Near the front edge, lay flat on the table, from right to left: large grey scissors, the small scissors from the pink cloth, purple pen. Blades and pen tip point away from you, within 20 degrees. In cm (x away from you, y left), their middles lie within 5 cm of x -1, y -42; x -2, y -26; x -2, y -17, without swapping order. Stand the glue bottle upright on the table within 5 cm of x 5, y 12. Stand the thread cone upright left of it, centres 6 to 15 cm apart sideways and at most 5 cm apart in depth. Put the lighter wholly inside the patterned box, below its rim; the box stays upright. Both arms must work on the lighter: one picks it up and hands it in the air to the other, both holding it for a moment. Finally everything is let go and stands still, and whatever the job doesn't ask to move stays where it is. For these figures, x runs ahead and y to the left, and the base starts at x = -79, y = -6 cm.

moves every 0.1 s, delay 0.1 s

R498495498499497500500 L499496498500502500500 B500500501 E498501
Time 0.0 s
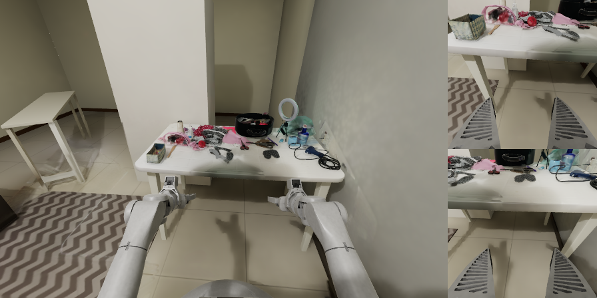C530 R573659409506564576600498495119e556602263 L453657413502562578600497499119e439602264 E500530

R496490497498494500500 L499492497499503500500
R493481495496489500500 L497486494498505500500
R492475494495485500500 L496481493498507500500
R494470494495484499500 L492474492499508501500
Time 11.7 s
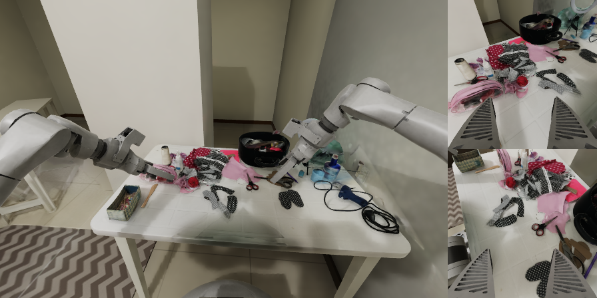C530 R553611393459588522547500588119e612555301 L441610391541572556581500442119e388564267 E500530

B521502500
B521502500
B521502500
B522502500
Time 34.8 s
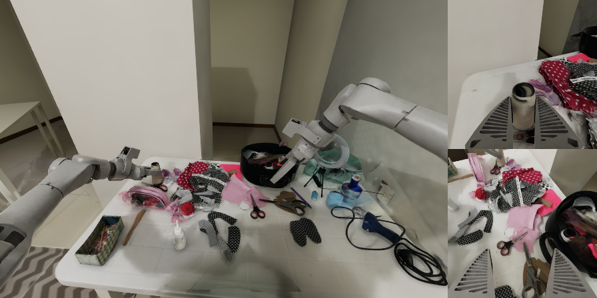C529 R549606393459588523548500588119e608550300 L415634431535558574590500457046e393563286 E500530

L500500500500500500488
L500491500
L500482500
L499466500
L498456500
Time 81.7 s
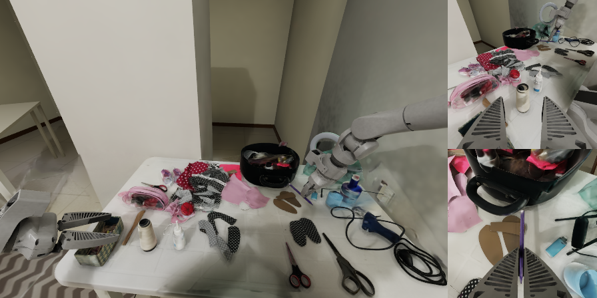C529 R585641396487594530592500540007e612518301 L419611333563557552564500423079e381540207 E500530

R483497487501481501494
R482497487500480501494
R482498487500481501494
R482498487501481501494e504500495
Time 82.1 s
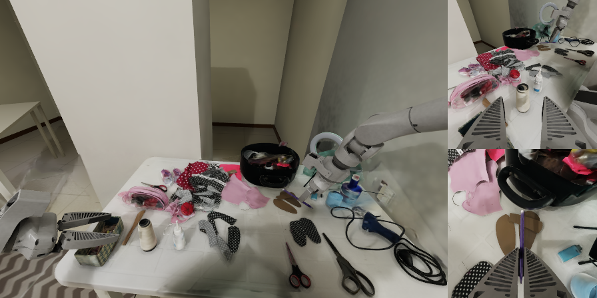C529 R580641390479594526578500563007e614516299 L419611333563557552564500423079e381540207 E500530

R482498486501480501494e504501495
R482498485500480501494
R482498485500480501494
R482498485500480501494
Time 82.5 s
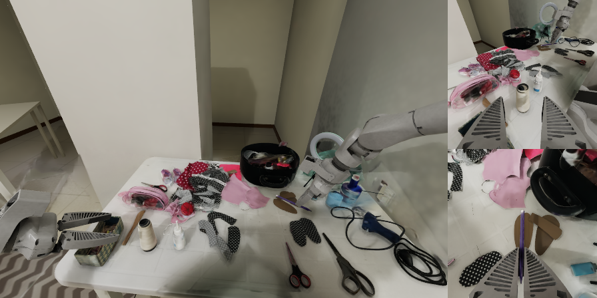C529 R574640383472594518555500583007e615515298 L419611333563557552564500423079e381540207 E500530

R482498485500480501494
R482498485500480500494
R483499485500480500494
R483499484500480501494e500504501
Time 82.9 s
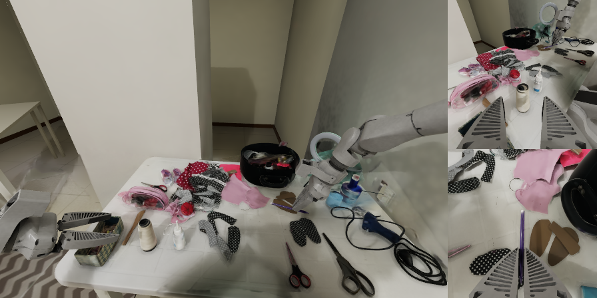C529 R568640378468594511534500594007e615514298 L419611333563557552564500423079e381540207 E500530

R483499484500480501494e500505501
R483501483500481501494
R484501483500481500494
R484500483500480500494
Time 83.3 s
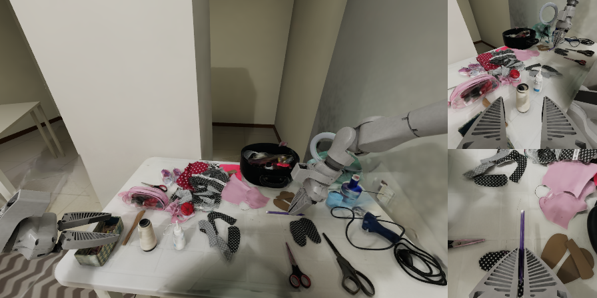C529 R563640371466594503507500600007e614515299 L419611333563557552564500423079e381540207 E500530

R484500482500480500494
R484501481499480500494
R485501481499479500494
R485501483500479501494
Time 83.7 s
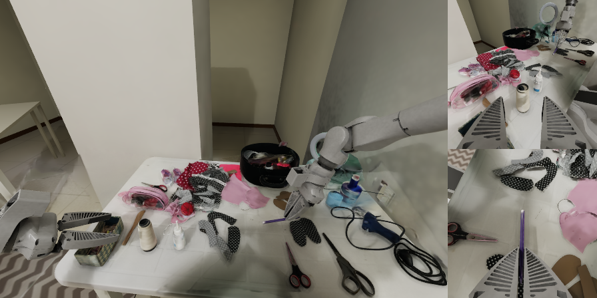C529 R557640364468594492476500597007e611515302 L419611333563557552564500423079e381540207 E500530

R483501483500480501494e494508507
R484501482499480500494
R485502480499480500494
R485501481499480500494
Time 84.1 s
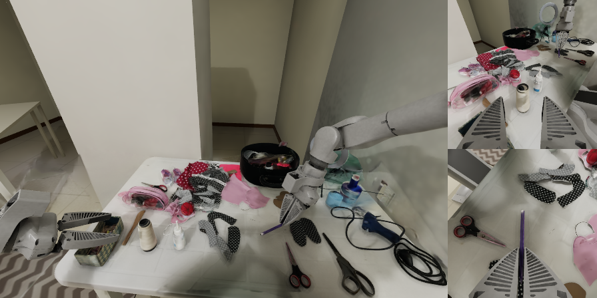C529 R551640358471594484451500587007e608517305 L419611333563557552564500423079e381540207 E500530

R484500482499479500494
R485501482500479500494
R485501481500479500494
R484500481499480500494
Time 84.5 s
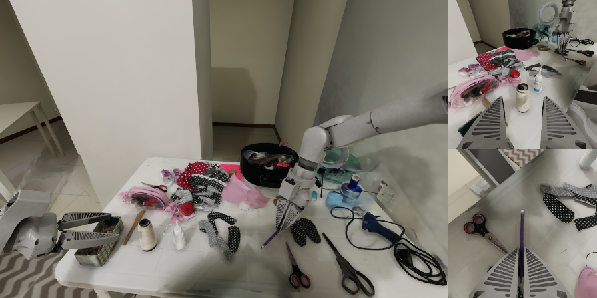C529 R546640352476594477431500573007e604518309 L419611333563557552564500423079e381540207 E500530

R484500481499480500494
R486501482500479500494
R486501482500479500494e486507509
R485501482499480500494e485507509
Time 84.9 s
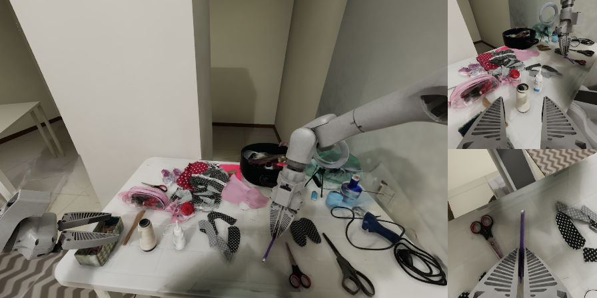C529 R540639346484594471412500548007e598518313 L419611333563557552564500423079e381540207 E500530

R486502480499480500494
R487501481499479500494
R485503481499479500494
R486507481500479500494
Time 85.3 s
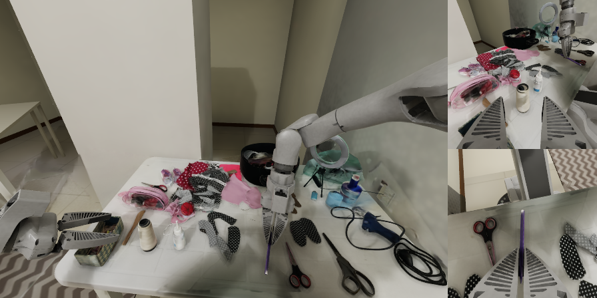C529 R535639340491594468403500526007e593520316 L419611333563557552564500423079e381540207 E500530

R491505487500487500494
R494509492499494500494
R497513496499496500494
R497514495499496500494
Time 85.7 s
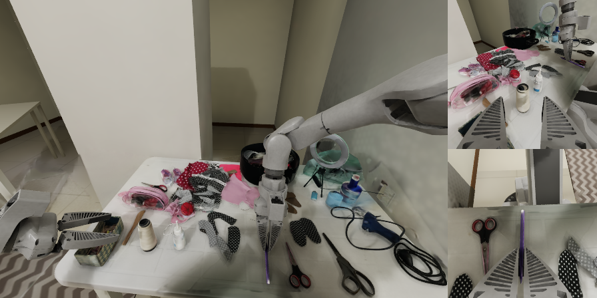C529 R532642336497594467401500511007e588522318 L419611333563557552564500423079e381540207 E500530

R497511495500497500494
R497509496
R497507498
R498507498
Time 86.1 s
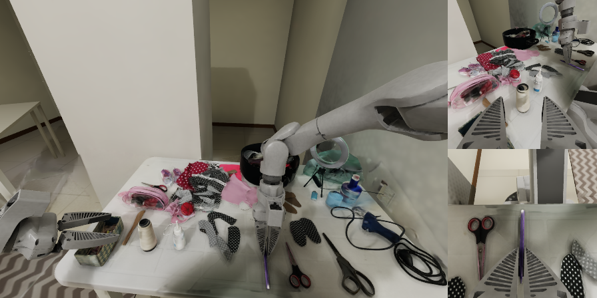C529 R532647335497594466400500509007e586525319 L419611333563557552564500423080e381540207 E500530

R499507499
R499507500
R499506500
R498504499
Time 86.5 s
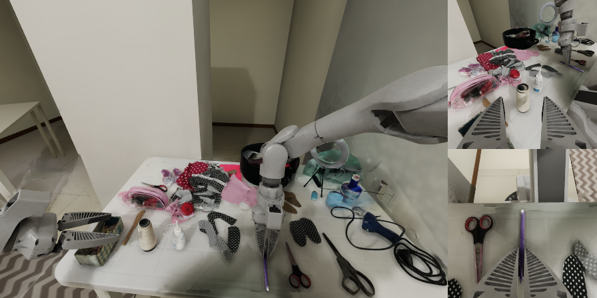C529 R532649335498594466400501509007e586526319 L419611333563557552564500423080e381540207 E500530

R499503499
R499502499
hold
hold
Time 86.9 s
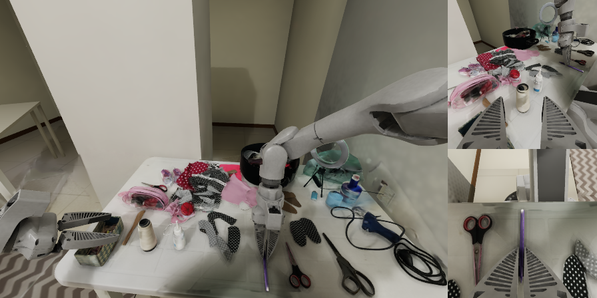C529 R532649335497594466400500509007e586527319 L419611333563557552564500423080e381540207 E500530

hold
hold
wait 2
R500500500500499500532
R500500500500499500532
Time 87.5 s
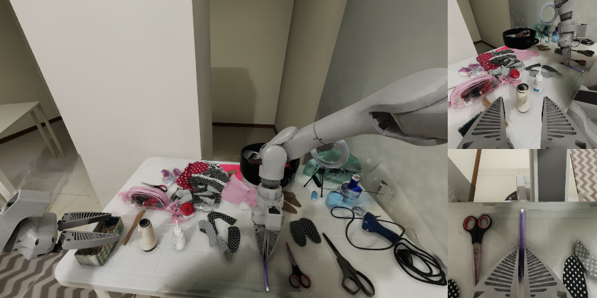C529 R531650335498594467400501508010e585527319 L419611333563557552564500423080e381540207 E500530

R500500500500499500524
R500499500
hold
hold
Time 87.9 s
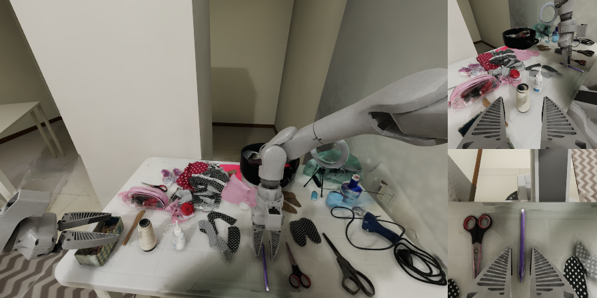C529 R531650335498594467400501507037e586526319 L419611333563557552564500423080e381540207 E500530

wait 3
R500490500
R500480500
R508467509502502500500
R516460517505503500500
R524472524508505499500
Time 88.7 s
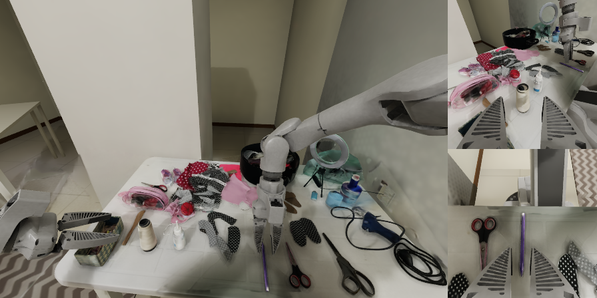C529 R533641336498595468400500507037e588521318 L419611333563557552564500423080e381540207 E500530

R527487528509506499500
R528496529509506499500
R518497519506504500500
R519499519506505499500
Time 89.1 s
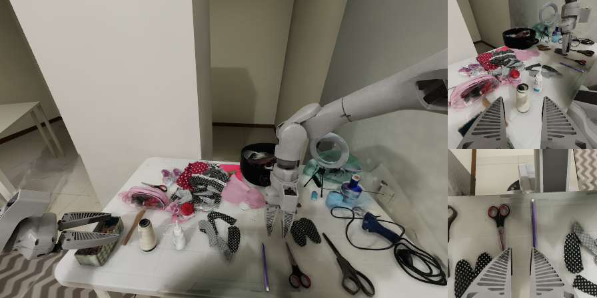C529 R543635346497598480401500513037e596513314 L419611333563557552564500423080e381540207 E500530

R524500523508505498500
R528500527509506498500
R518499518506504500500e515502490
R519499519506504499500e514504490
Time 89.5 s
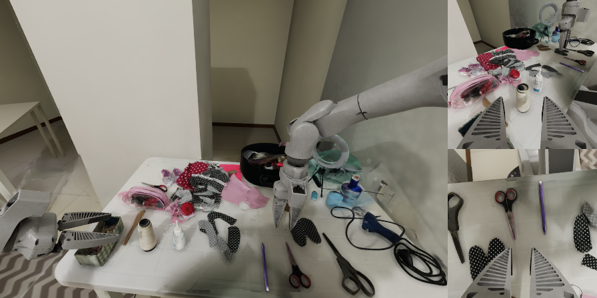C529 R551635354498599489402500518037e601511310 L419611333563557552564500423080e381540207 E500530

R524500522508506498500
R528501525509506498500
R519500517506504499500
R519500518505504499500
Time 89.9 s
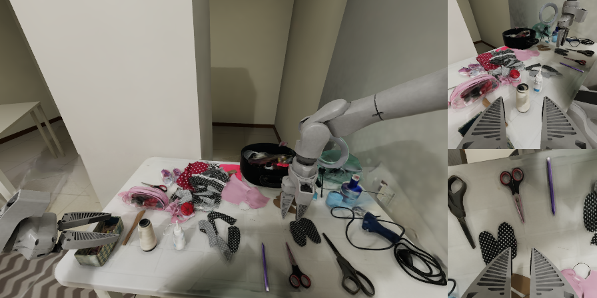C529 R559635362500600500403500524037e606512307 L419611333563557552564500423080e381540207 E500530

R524500523507505498500
R530500528509507497500
R519500518506505499500
R519500517506504499500
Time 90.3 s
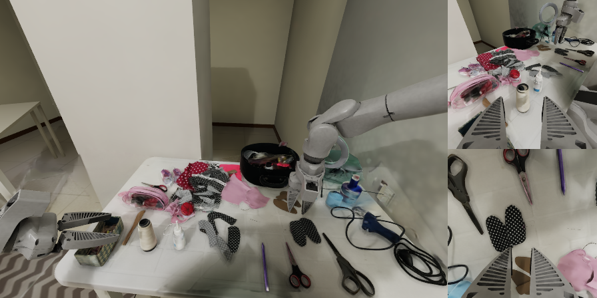C529 R568634372503599510405500530037e609512304 L419611333563557552564500423080e381540207 E500530

R525500522508505497500
R529499526509506497500
R519499518506504498500
R519500517505504498500
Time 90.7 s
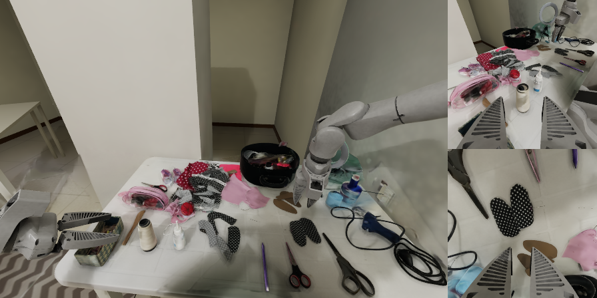C529 R576634379507598519406500535037e611512301 L419611333563557552564500423080e381540207 E500530

R525500523507505497500
R530501526508506497500e507510494
R520502516505504498500e506509495
R519503512504504498500
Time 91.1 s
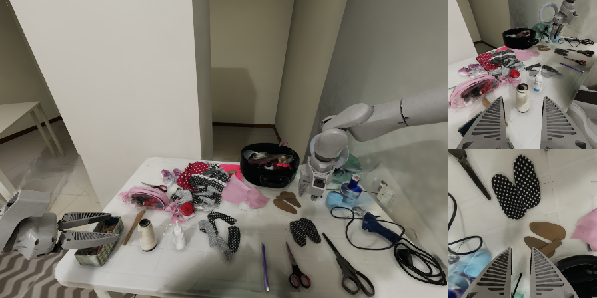C529 R584633388512596527408500539037e613514300 L419611333563557552564500423080e381540207 E500530

R520502514505504497500
R519502515505504498500
R516503511504503498500
R514502509503503498500
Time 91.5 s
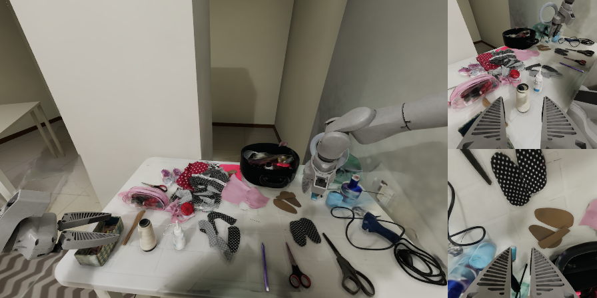C529 R591633395516593534410500543037e614515300 L419611333563557552564500423080e381540207 E500530

R509503505
R508503504501502499500
R508502504502501499500
R507501505
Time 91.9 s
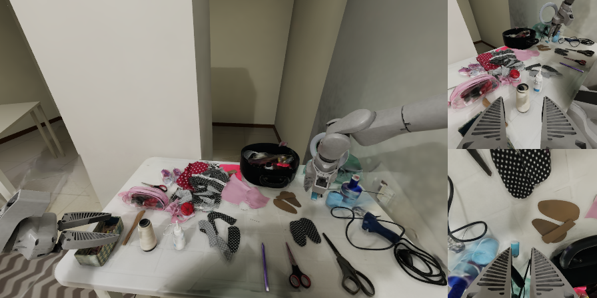C529 R594633396518592535411500545037e614516300 L419611333563557552564500423080e381540207 E500530

R507502503501502499500
R507502503
R506503502501501499500
R506502503
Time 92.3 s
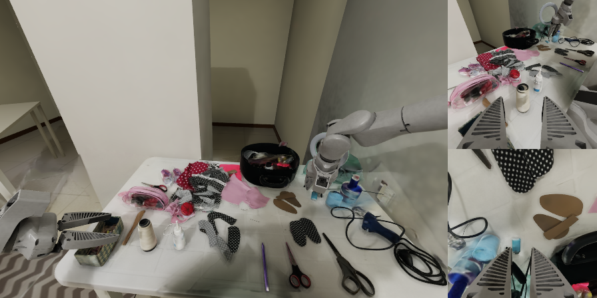C529 R596633398519591537411500546037e614516300 L419611333563557552564500423080e381540207 E500530

R505502502501501500500
R504503500
R503503499
R503503498
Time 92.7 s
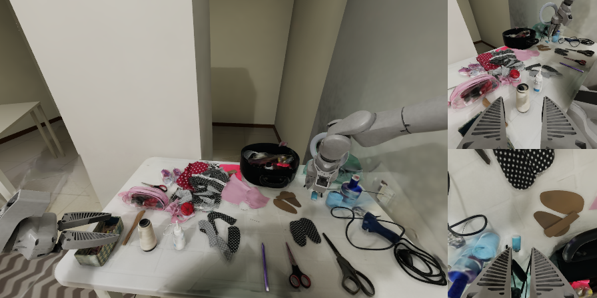C529 R596633399520591538411500546037e614517300 L419611333563557552564500423080e381540207 E500530

R503502498
R503502499
R502501500
hold
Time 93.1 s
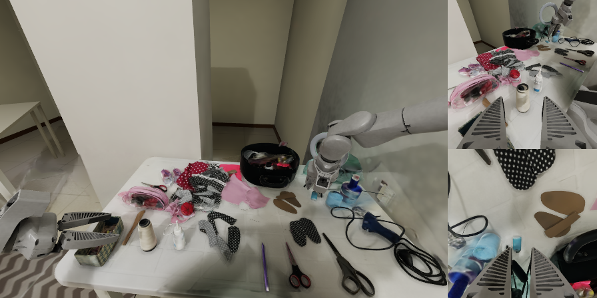C529 R597633399520591537412500547037e614517300 L419611333563557552564500423080e381540207 E500530

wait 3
R503506501
R506512503
R510520505500501499500
R510523506
R508521506
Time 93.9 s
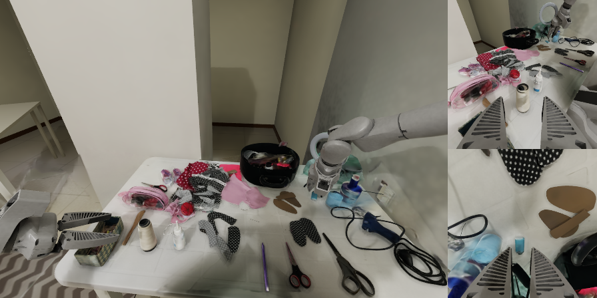C529 R600639401521590538412500548037e613519301 L419611333563557552564500423080e381540207 E500530

R504513504
R501511503
R500510504
R500510503
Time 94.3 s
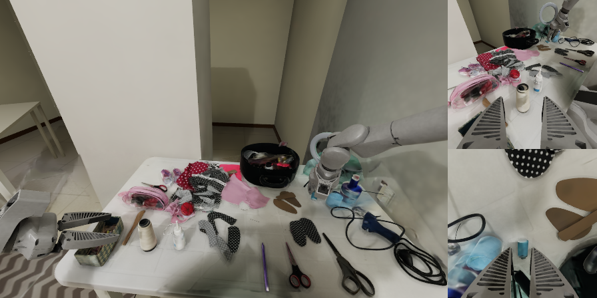C529 R603644402521590538412501548037e611523302 L419611333563557552564500423080e381540207 E500530

R499508503
R498507502
R498505502
R498505502
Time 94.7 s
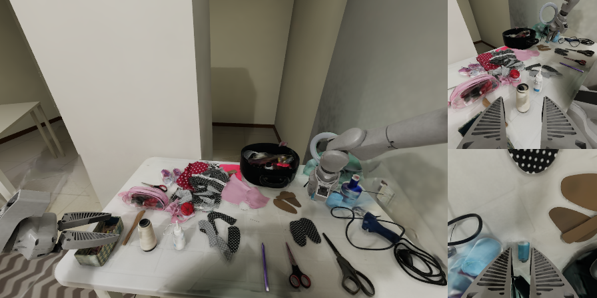C529 R604648404521590537412501548037e610525304 L419611333563557552564500423080e381540207 E500530

R498504502
R498505502
R497504502
R497502501
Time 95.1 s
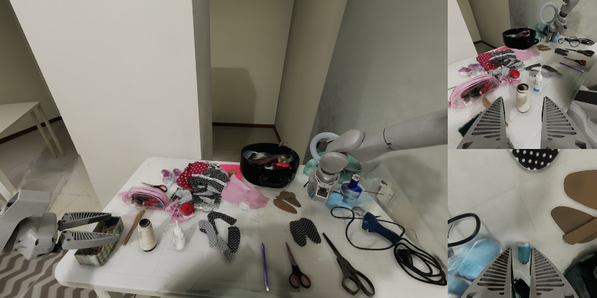C529 R605649404521590537412501548037e609526304 L419611333563557552564500423080e381540207 E500530

R496500500
R496500500
R496500501
R496499501
R498500500
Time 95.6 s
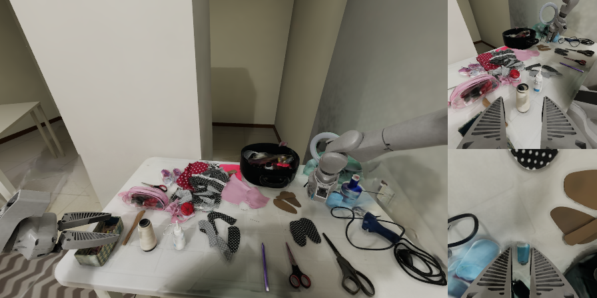C529 R604650404521590537412501548037e609527304 L419611333563557552564500423080e381540207 E500530

hold
hold
R499500500500501501462
R500500500500501501462
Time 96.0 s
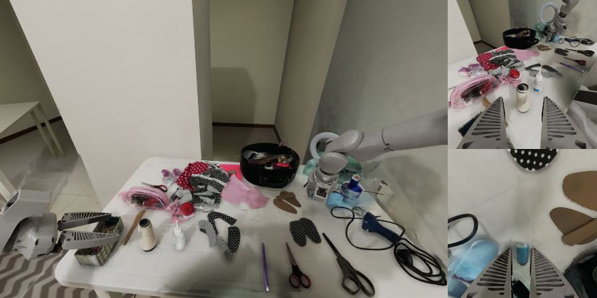C529 R604649405521590537412501548029e609527305 L419611333563557552564500423080e381540207 E500530

R500500499500500500479
R501501499500500500479
R501500500500501500479
R497493499
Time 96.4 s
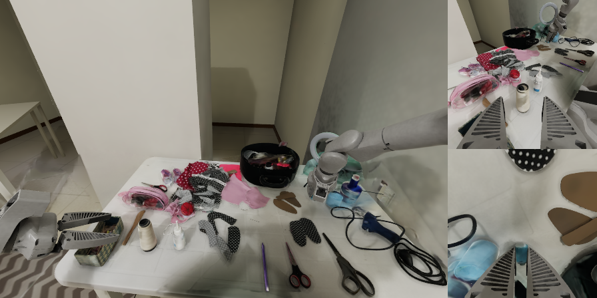C529 R603649405520590537412500548022e609526304 L419611333563557552564500423080e381540207 E500530

R493487498
R480477497
R471471495
R471462494
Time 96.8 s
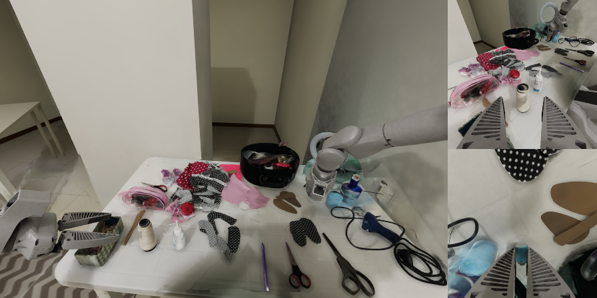C529 R598645402521591536412501548022e610523304 L419611333563557552564500423080e381540207 E500530

R478457494
R485462497
R490471499
R495484500
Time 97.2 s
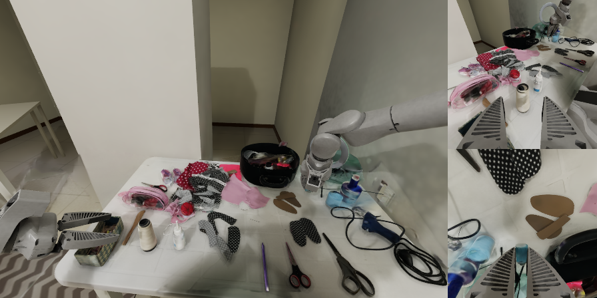C529 R590630399521591537412501548022e611516302 L419611333563557552564500423080e381540207 E500530

R498492502
R500497501
R500498501
R500498501
R500498501
R500498501
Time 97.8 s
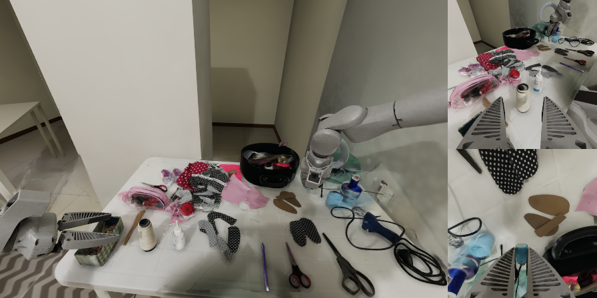C529 R590629399521590537412500548022e612515302 L419611333563557552564500423080e381540207 E500530

hold
hold
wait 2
R498500500500499501490 L507499504498500500468
R496499499 L514498509496499501468
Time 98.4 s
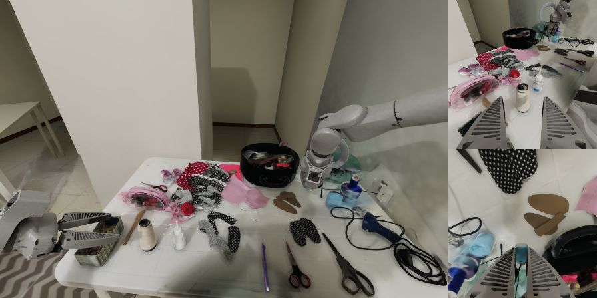C529 R590628399521590537413500548022e612515301 L419611334563558552564499423065e380540208 E500530

R493499499500498502490 L520497514494498502484
R493499499 L523496515493497502500
R492498499501498502490 L525496516493497502500
R490498499501498503490 L525496516493498502500
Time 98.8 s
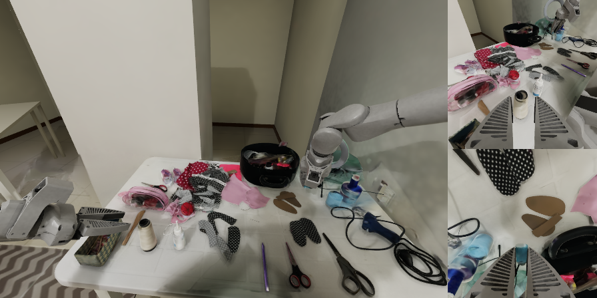C529 R587628399518591538412498547022e613514300 L428610340560564549568493427046e378537215 E500530

R489497500502497504490 L525496517493497501500
R488497499502497504490 L525497517493497501500
R487497498501497504490 L524497515493497501500
R486497498501496504490 L523496516493497501500
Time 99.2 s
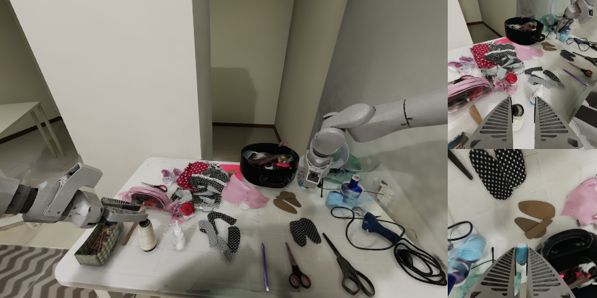C529 R583627398512591540411492544022e614514299 L437609345557568545571487431046e375535225 E500530

R484496498502496504490 L520497515494498501500
R482495497502496505490 L516496514495498501500
R482495498502496505490 L515496513495498501500e499493529
R483495498502496505490 L515497513495498501500e501492529
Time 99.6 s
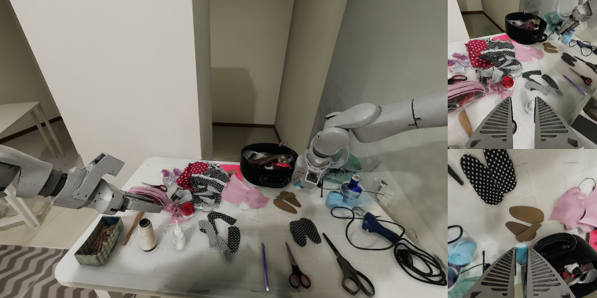C529 R575625397503590543409485539022e616514296 L446609350556573540573479435046e374530239 E500530

R482496497502495505490 L514492517496497500500
R482495497502495505490 L514493516496497500500
R482496497501496506490 L511496513497498500500
R482496497501496506490 L508496511498498500500
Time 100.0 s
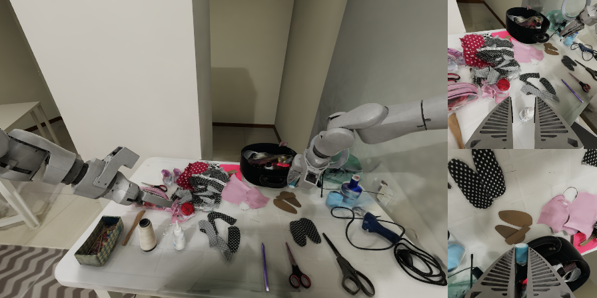C529 R569623396495589545409478534022e618514294 L452607354555575537575475439046e375525248 E500530

R482496497501496505490 L506498508
R482495497502496505490 L505499506499499501500
R482495497502495505490e505508493 L505499504498499500500e500503509
R483496497501496505490e505508494 L504490509
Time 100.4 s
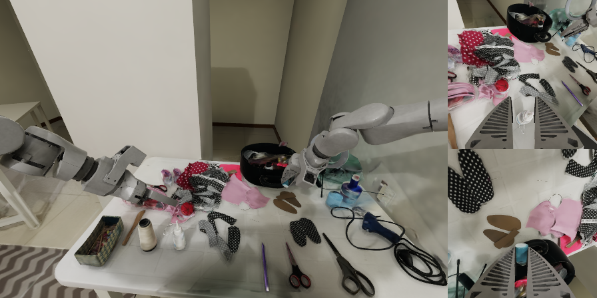C529 R560620396485587547409469528022e620516291 L455609355554577535577472443046e376522254 E500530

R484501494500496505490 L504487511
R482500494501496506490 L505494507500499500500
R481498495501496506490 L505496505
R482498495501496505490 L504489509501499500500
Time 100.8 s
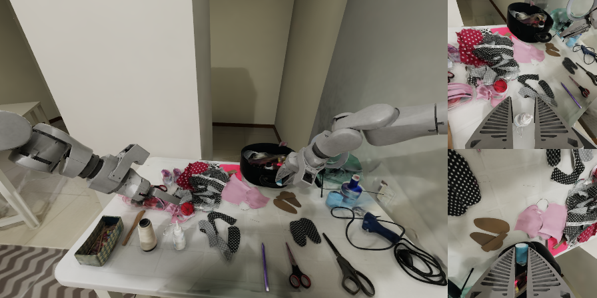C529 R554619395477585547411462524022e621517290 L457608357554577535577471444046e376523256 E500530

R482498495501496505490 L505493507499499499500
R482498494501496505490 L505494507e499507510
R482498494501495505490 L504488512501499500500e499511509
R482498495501495506490 L507490509
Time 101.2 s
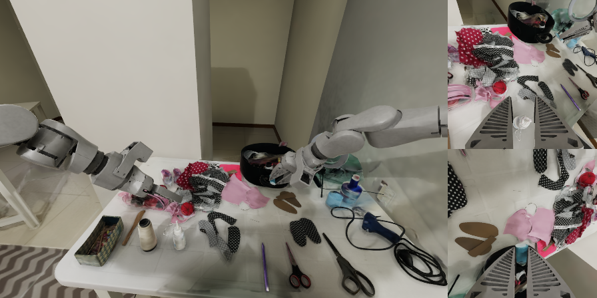C529 R547617394468582548413455519022e622518289 L458608359554577533578469445046e376524260 E500530

R482499495501496506490 L509491509499499499500
R483499495501497505490 L510494508498498499500e501522516
R482498495501496505490 L512489514499498498500e502523519
R482498496501496505490 L516493512497498497500
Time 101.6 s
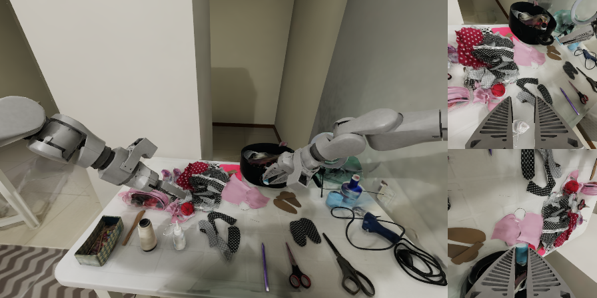C529 R540615393459578547416448514022e622520288 L461607361554578533579467448046e376530265 E500530

R483499495501496505490 L517492513496497497500
R483499495501496505490 L518490516497497497500
R483498495500496506490 L519491518496497497500
R482498495500496506490 L521491517495496497500
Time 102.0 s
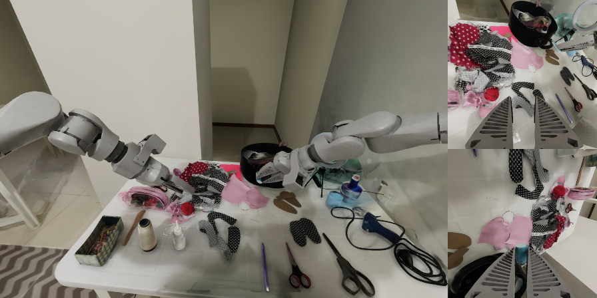C529 R533613392451574547420441509022e622521288 L468606365555578529580461455046e379535275 E500530

R483499495501496505490e500510500 L525489521495495496500e511496530
R483500494501496504490e500510500 L529489525494494495500e513495531
R488504492499498504490 L529485529494493494500
R490503494499498503490 L531485528494492493500
